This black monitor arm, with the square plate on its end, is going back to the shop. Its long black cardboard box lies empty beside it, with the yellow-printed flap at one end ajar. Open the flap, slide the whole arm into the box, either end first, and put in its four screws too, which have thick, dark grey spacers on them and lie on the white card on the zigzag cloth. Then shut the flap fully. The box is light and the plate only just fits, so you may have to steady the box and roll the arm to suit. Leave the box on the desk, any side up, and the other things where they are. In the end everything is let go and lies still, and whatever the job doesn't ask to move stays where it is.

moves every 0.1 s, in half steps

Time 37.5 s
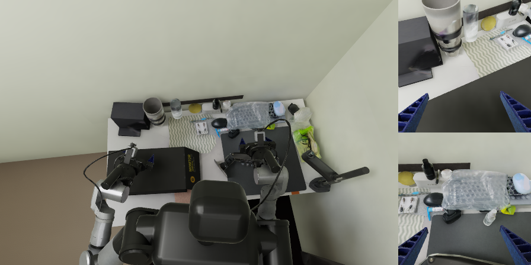C571 R563784342492559580599499511104e569778237 L430786324526560576594501467104e403756209

R483506481504492500500 L477506491498500500489
R466512462506484498500 L453510481494498502489
R442522433510472495494e540488390 L426516474492496504477
R425526416514464495494e558472360 L420518471490498503482
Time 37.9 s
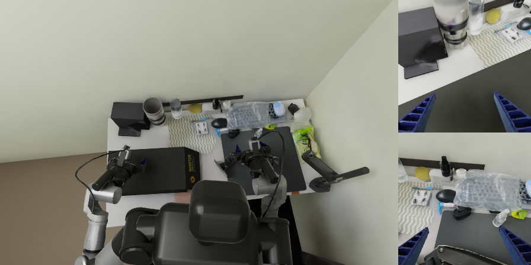C571 R554786333481554582596495526100e573777221 L420788320525563573594500467081e401751206

R420536400514460495492 L414520467490496503474
R418534401514458495495 L414518467490496505482
R422536400512460495493 L414520467490496505475
R420534402514460495495 L414520469490496505483
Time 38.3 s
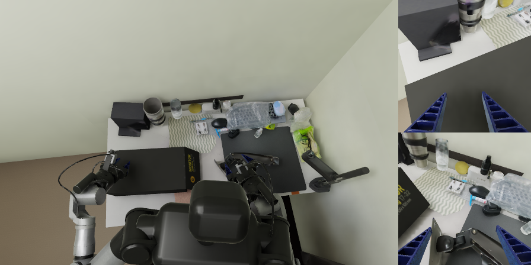C571 R539792316460546579586487550093e581767197 L405791314523568570595501468052e399745202

R420536402514460495493 L416520467490496503475
R420538400512460495495 L416518467490496503482
R416542405512462495494 L414520465488496503474
R415548409514462495500 L416518467490496503482
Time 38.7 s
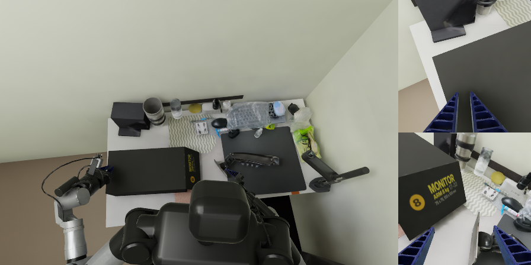C571 R520799294438539568564475573084e593754190 L387796306520574564595500470015e396741202

R414564427516466497500e547498543 L430516472492496502481
R413578447518470495500 L443514477492498502489
R420592471518476495500 L469506488
R427596490518482497500 L490500497
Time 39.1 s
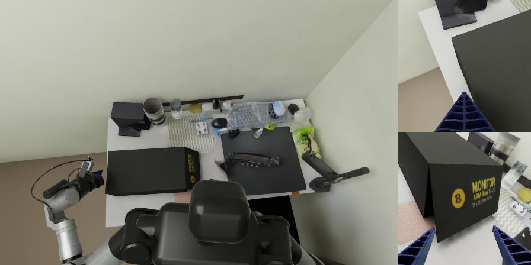C571 R503815285426531560548462579083e597759200 L377798303518577561596500471000e394739203

R458584500510490495500
R484566505
R498534506
R500510502
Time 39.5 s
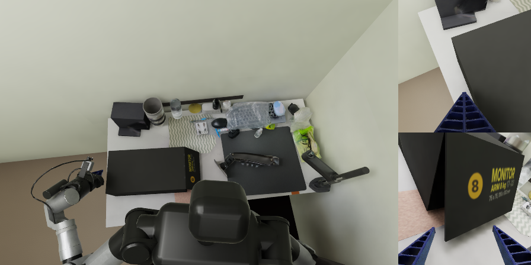C571 R499826286425531559545459579083e595765208 L377798303518577561596500471000e394739203

hold
hold
R485504511
R471508522
R466512528
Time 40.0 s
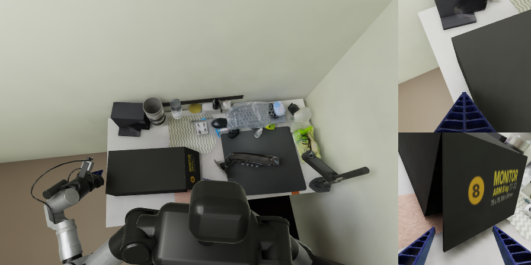C571 R496826288425531559546460579083e592767209 L377798303518577561596500471000e394739203

R466514528
R487502523506498498500
R509492518508496494500
R531484510510496491500
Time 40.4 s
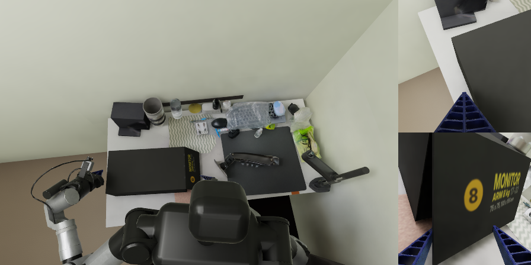C571 R494827293425531558543456579083e590769211 L377798303518577561596500471000e394739203

R541472508512498491500
R548462503511502489500
R548454503512506491500
R552440503506510498500
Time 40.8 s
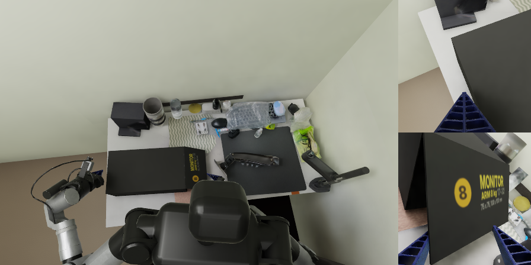C571 R502820294428531562541448575083e594765207 L377798302518577561596500471000e394739203

R556432505500512502500
R554424507483514519500
R551420509470514534500
R527412508464506538500
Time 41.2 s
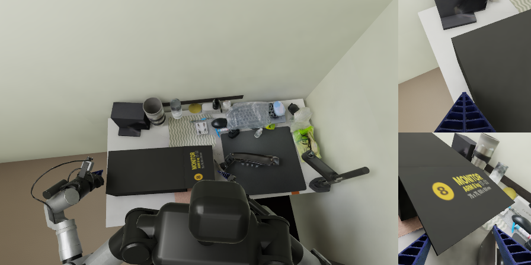C571 R513805295430530565555464575083e603755202 L377798302518577561596500471000e394739203

R502410508460498538500e580446568
R469408510467478526500e581450622
R440408507471462518500e578444670
R422416508486458503500
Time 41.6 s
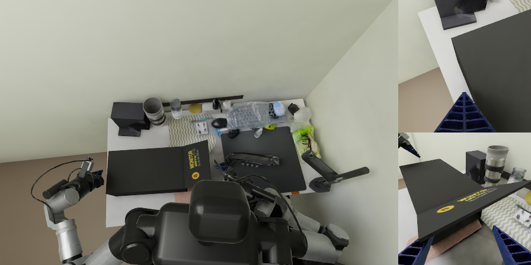C571 R506786296415530544545499589083e618745227 L377798302518577561596500471000e394739203

R416438501492458492500
R410448501498464494500
R410460501502472494500
R418480499500480494500
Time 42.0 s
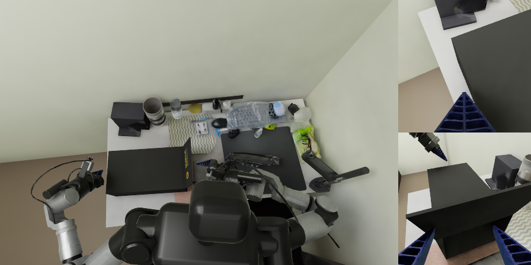C571 R488777296409536522523500597083e612748252 L377798302518577561596500471000e394739203

R426490500502484496500
R438502500500488498500
R448506499500492498500
R474506499
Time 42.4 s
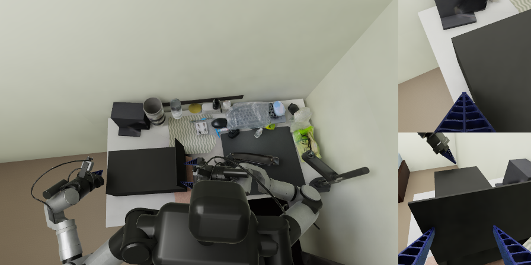C571 R476777295408537515516499599083e603753262 L377798302518577561596500471000e394739203

R492502500
hold
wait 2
R526508506502500492500
R551514515503502486500
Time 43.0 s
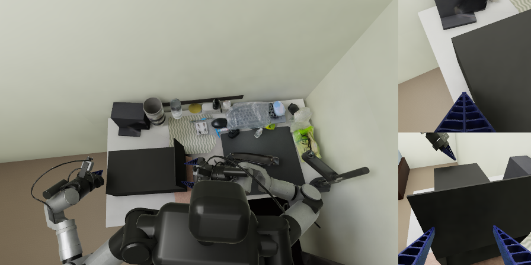C571 R479778297410541515516499599083e604751262 L377798302518577561596500471000e394739203

R584520525507502478500
R606526528508502471500
R616528533510504469500
R618530531508504469500
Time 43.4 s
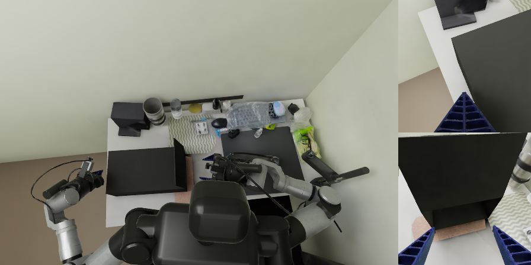C571 R502784303420557520517490598083e615737259 L377798302518577561596500471000e394739203

R618530533508504469500
R618530535508504469500e532448468
R620532535508504467505e526456468
R622532535506506468505
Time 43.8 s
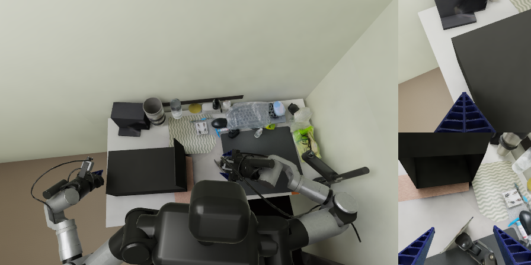C571 R527791310436573525515480597086e622726253 L377798302518577561596500471000e394739203

R618536533506506472505
R618542531506504474500
R614554530505504476500
R610562530505504478500
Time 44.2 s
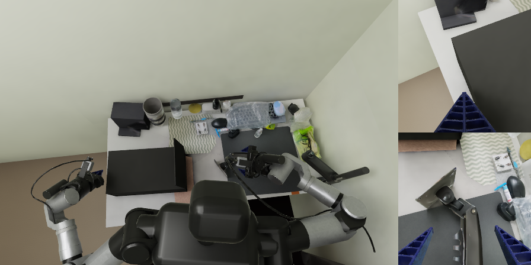C571 R551801316452582530513472595089e624720249 L377798302518577561596500471000e394739203

R602570526503504482500
R598572524503504486500
R573558518502504492500
R553544511500504494500e498520492
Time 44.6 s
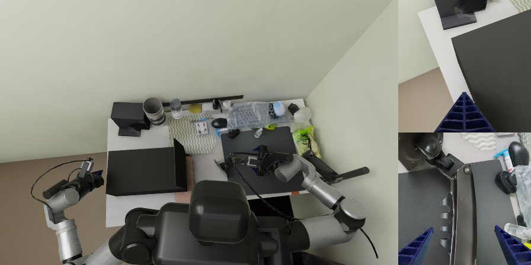C571 R568813321460586533512469594089e625721247 L377798302518577561596500471000e394739203

R524522507
R508506502
hold
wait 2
R492516504500500500510
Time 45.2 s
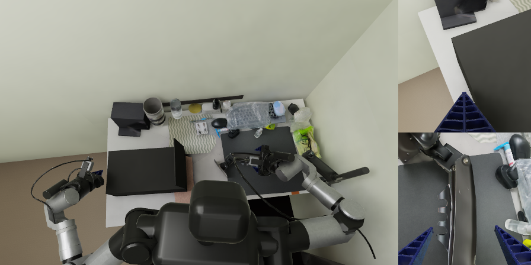C571 R570815322461586533512469594089e625723246 L377798302518577561596500471000e394739203

R482532509500500500510
R479540511500500500508
R481540515
R483542515
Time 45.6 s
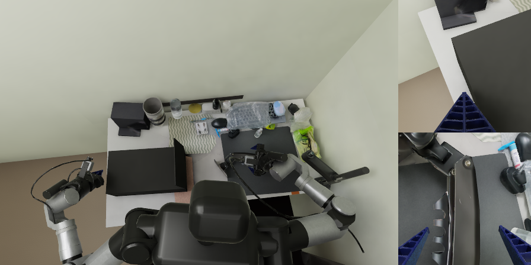C571 R565824324461586534512468594101e621732249 L377798302518577561596500471000e394739203

R483542515
R485538513
R485534513e483518523
R492520508500500500460e491504517
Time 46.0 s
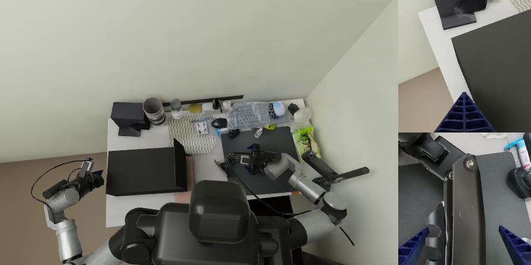C571 R562831327461586533512469594094e618737253 L377798302518577561596500471000e394739203

R498506504500500500460
R500500502500500500460
R498498502500500500460
R498500502500500500460
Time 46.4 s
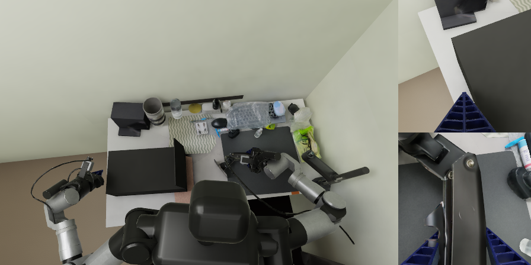C571 R562831327461586533512469594056e618737254 L377798302518577561596500471000e394739203

R498500502500500500460
R498500500500500500460
R500500500
hold
R500482500
R500464500
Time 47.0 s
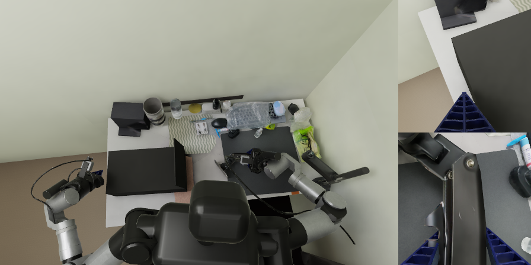C571 R563831325462587532512471595056e618736253 L377798302518577561596500471000e394739203

R496450506
R489444519506498504490
R491460519506498504490
R495478514
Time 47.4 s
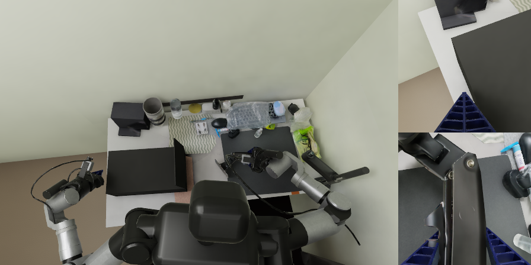C571 R563825326462587532512471595056e620733253 L377798302518577561596500471000e394739203

R495486510
R495486510
R495486512
R497490510
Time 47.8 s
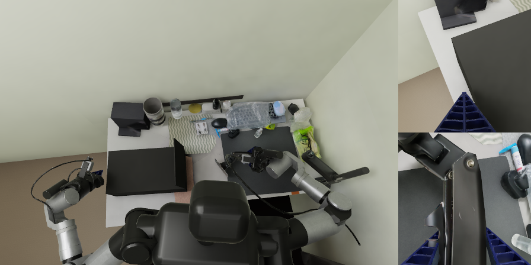C571 R563824326461586532512470595056e620732253 L377798302518577561596500471000e394739203

R496492508
R498494504
R498496502
hold
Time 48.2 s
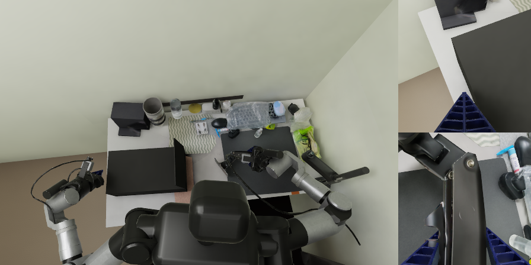C571 R562823327461586533512469594056e620733253 L377798302518577561596500471000e394739203

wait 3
R475502491500504500490 L500512502
R451504481500508500490 L498524502
R411506457498508502490 L498530502
R393508448498510500490 L498530502
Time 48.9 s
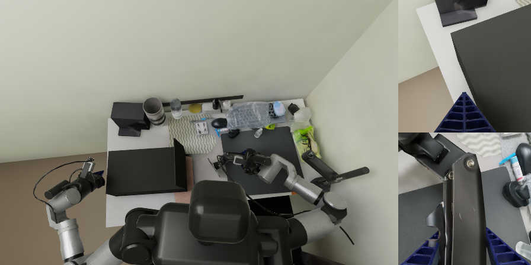C571 R551824323464586537519468593056e617739254 L377802302518577561596500471000e395741204

R383508451498508502490 L498530502
R385508458498506502490 L498528502
R398508470 L498528502
R403506478 L500528502
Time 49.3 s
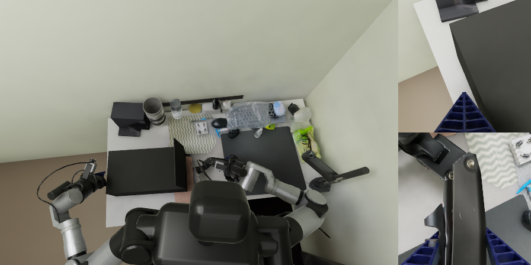C571 R528825316465586537523469592056e605753257 L376808303518577561596500471000e396744205

R411504489e431558518 L500518502
R417508491e429552516 L500506502
R427510492
R433510492
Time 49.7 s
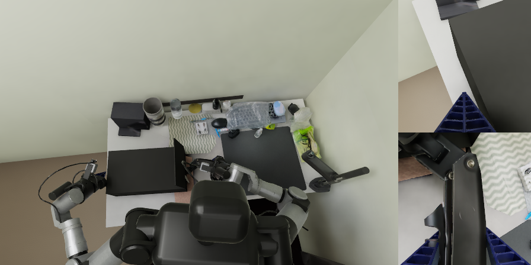C571 R513826315465586538523469592056e593762260 L377810303518577561596500471000e396745205

R441512491
R445514491
R468522494
R486528495
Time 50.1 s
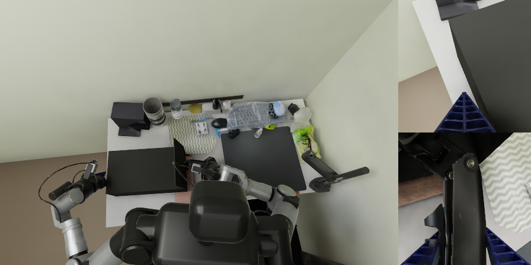C571 R502828315464586537523469592056e584765263 L376810303518577561596500471000e396745205

R500522496500502498540
R498510492500500498540
R499508490498500498538
R507514488496500496518
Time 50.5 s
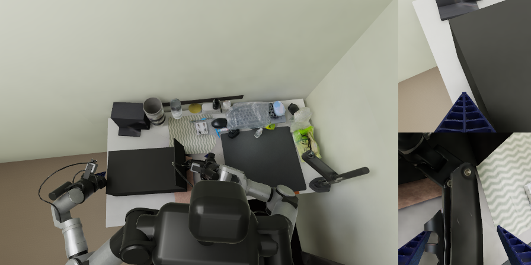C571 R501829316464585539524468592097e583766262 L376810303518577561596500471000e396745205

R507514486496500496505
R507514488
R505512490
R504508494
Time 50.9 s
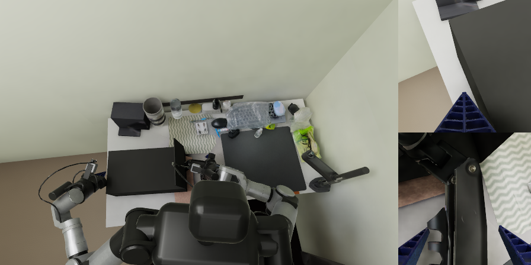C571 R502830315465586538524469592100e583766262 L376810303518577561596500471000e396745205

R504504496
hold
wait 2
R513482489
R529464480
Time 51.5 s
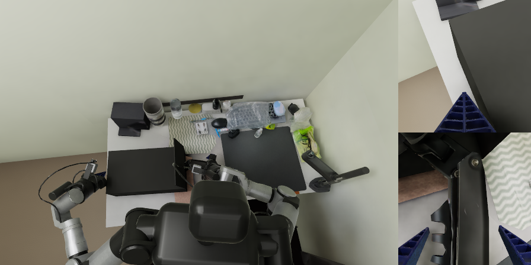C571 R505828313466586537523469592100e587765261 L376810303518577561596500471000e396745205

R550446471504494508500
R570438464509490514500
R582460467515478525489
R580482471522468537489
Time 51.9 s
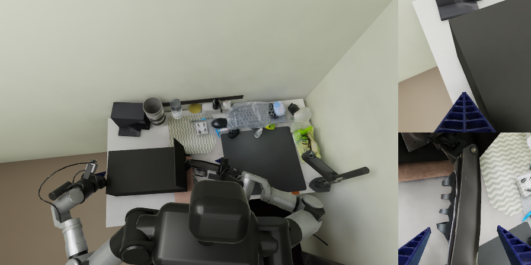C571 R516819307453579539517465592096e605756252 L376810303518577561596500471000e396745205

R593500475522468539485e616370421
R575506474520468537490e575372484
R574504490518478527494e547392517
R566506494517482525491e521408555
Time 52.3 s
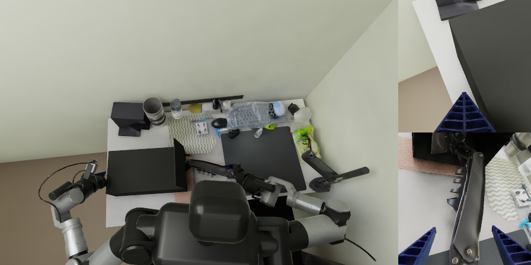C571 R529819302426558535508456589079e621734247 L376810303518577561596500471000e396745205

R562506500513486517491
R570510490515480521495
R560506491515478521495
R553514487511480515500
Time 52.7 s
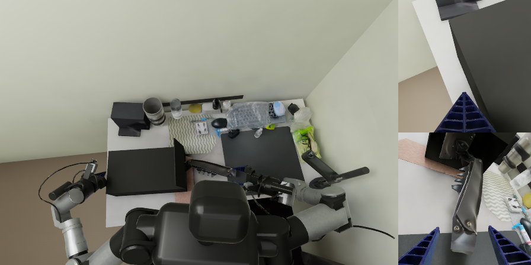C571 R540820300415543530504449586071e621726256 L376810303518577561596500471000e396745205

R526506499506490508500e496518496
R510504501e501508490
R500498504
hold
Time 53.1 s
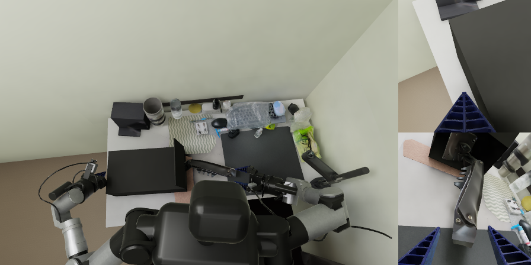C571 R543820300413540528502447584069e620729256 L376810303518577561596500471000e396745205

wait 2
R497512510500500504500
R495526520500498506500
R497534524500496506495
R497538526502496504495
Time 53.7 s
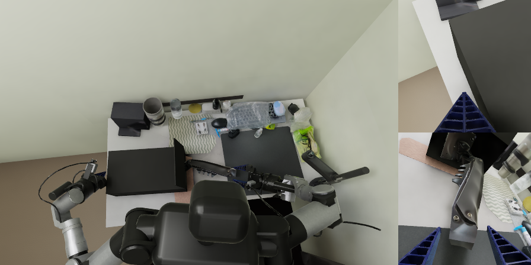C571 R542826304410536526503447584066e616736259 L376810303518577561596500471000e396745205

R497536526502496504495
R499534522500498504500e470550506
R503520512500498502460e486530495
R504504506502500500460
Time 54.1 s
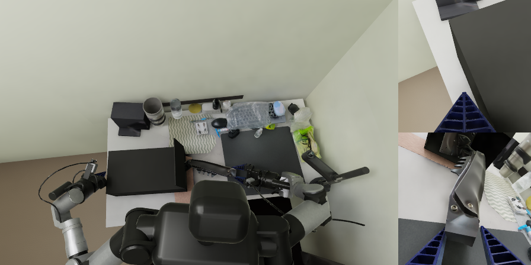C571 R541831307409534524503446584044e611744260 L376810303518577561596500471000e396745205

R502498502500500500460
R500498502500500500463
R500498502500500500463
R500498502500500500463
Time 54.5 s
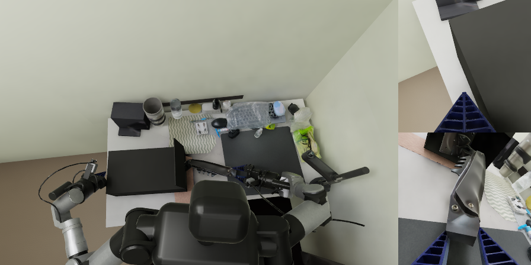C571 R541831307409534525503446584039e611743260 L376810303518577561596500471000e396745205

R484484501498502496490
R466470500496504494490
R430466494
R399470492500498504490
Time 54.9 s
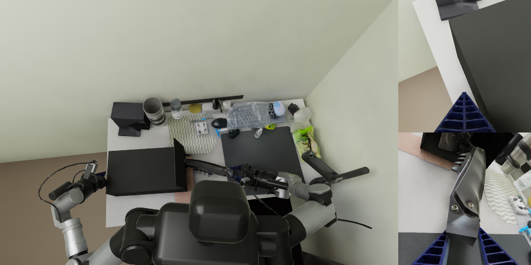C571 R534829307412540526502448586039e614739260 L376810303518577561596500471000e396745205

R389476490
R391480490
R391482488
R391480490
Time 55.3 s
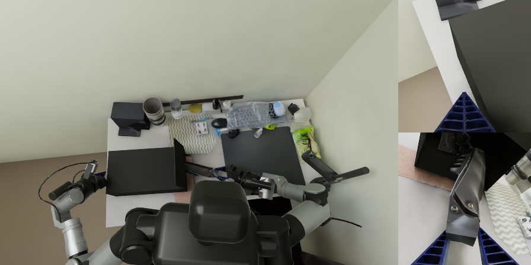C571 R515828305412540526502448586039e610744261 L376810303518577561596500471000e396745205

R391478490
R391478490
R405480491
R421480492
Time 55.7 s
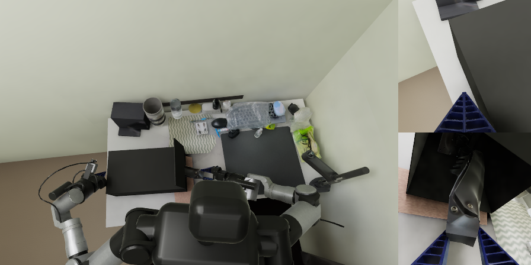C571 R496826304412539526502448586039e604752261 L376810303518577561596500471000e396745205

R456486497
R478486497
R490488499
R490488499
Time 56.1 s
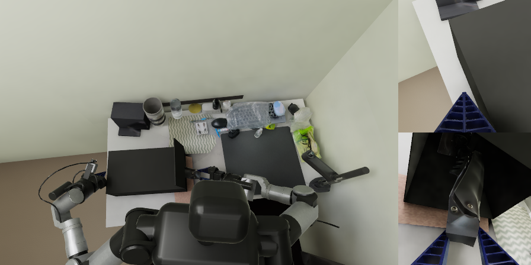C571 R493826303412539526502449586039e602754260 L376810303518577561596500471000e396745205

R490488501
R490488501
R490488501
R492490500
R494492500
R498496500
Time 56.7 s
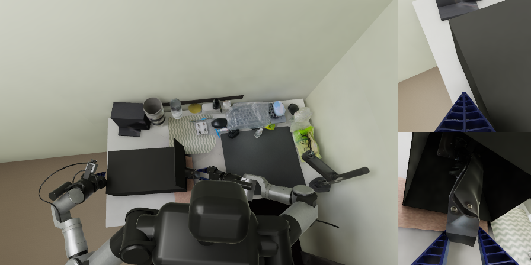C571 R492825303411538526503448586039e602754261 L376810303518577561596500471000e396745205

hold
hold
hold
R478502497500498502490
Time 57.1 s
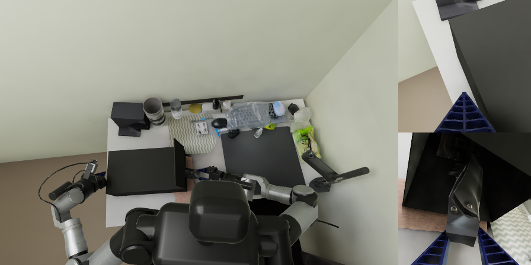C571 R491824303411537525503448585039e601755261 L376810303518577561596500471000e396745205

R456504497500498506490
R444506493500496508490
R446510495500496506490
R448512495500494506490
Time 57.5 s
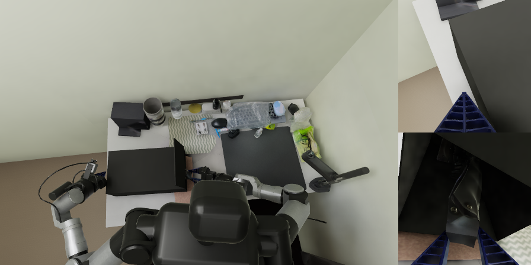C571 R480825302408532523503448585039e594760263 L376810303518577561596500471000e396745205

R450512495500494508490
R454516497500494508490
R456518495500494508490
R470520498500496506490
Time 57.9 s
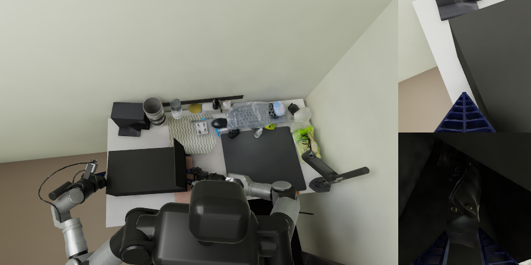C571 R470826301405525519503448585039e585763266 L376810303518577561596500471000e396745205

R482524497
R496520500500498500517
R502512498500498498517
R504510500500500496514
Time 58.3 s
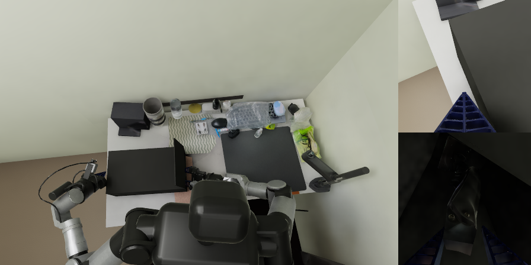C571 R467827301404522517503447585053e581764267 L376810303518577561596500471000e396745205

R510518499
R512520499
R512522499
R510516501
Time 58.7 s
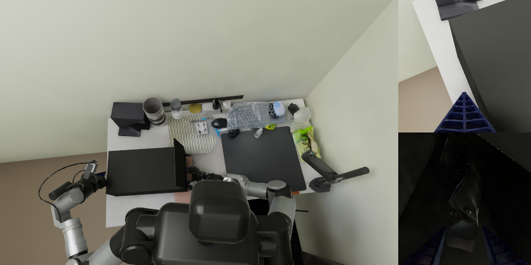C571 R467828301404524518503448585054e581764267 L376810303518577561596500471000e396745205

R506510500
R504506500
hold
hold
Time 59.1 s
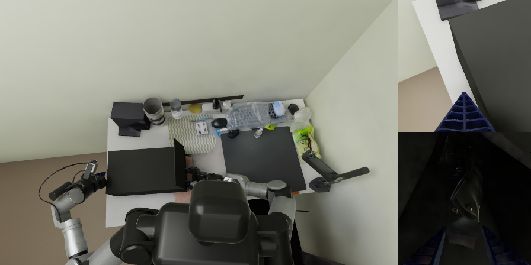C571 R468829301405524518503448585054e582764267 L376810303518577561596500471000e396745205

hold
R526496503
R552492503
R575486524492506500500
R586480541484514499500
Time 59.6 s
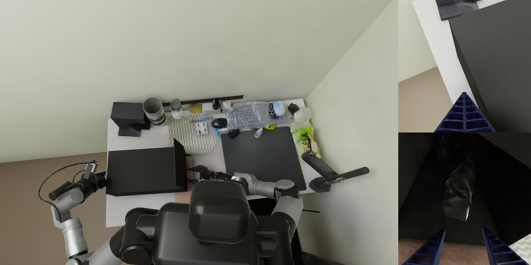C571 R481828305406526521506452588054e589760268 L376810303518577561596500471000e396745205

R569482582470528496487
R540486608456540495487
R529482621457544492484
R533486618457546490490
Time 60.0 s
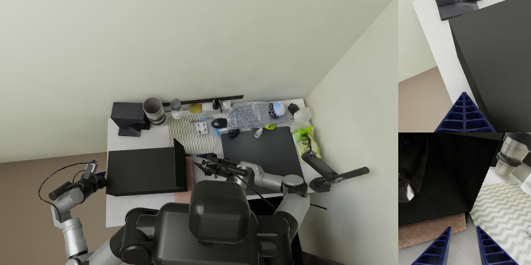C571 R492827327417542537532481593036e593754271 L376810303518577561596500471000e396745205

R533488614461552492490
R532488610467554490494
R534494600469558490495
R538494602473562490500
